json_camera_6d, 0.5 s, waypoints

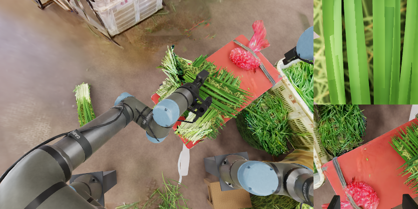R 531 -167 667, 2 24 97, -99 17 -3, 87. L 194 -94 749, 57 -39 73, -33 70 63, 88. Camera 1329, -2 -25 -97
{"right": {"position": [0.531, -0.167, 0.667], "rotation": [0.167, 0.956, -0.242, -0.986, 0.166, -0.026], "gripper": 0.087}, "left": {"position": [0.194, -0.094, 0.749], "rotation": [0.753, 0.601, -0.270, -0.331, 0.699, 0.634], "gripper": 0.088}}

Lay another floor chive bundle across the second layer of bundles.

{"right": {"position": [0.531, -0.167, 0.667], "rotation": [0.170, 0.955, -0.244, -0.985, 0.169, -0.028], "gripper": 0.087}, "left": {"position": [0.200, -0.101, 0.750], "rotation": [0.750, 0.601, -0.275, -0.541, 0.797, 0.268], "gripper": 0.088}}
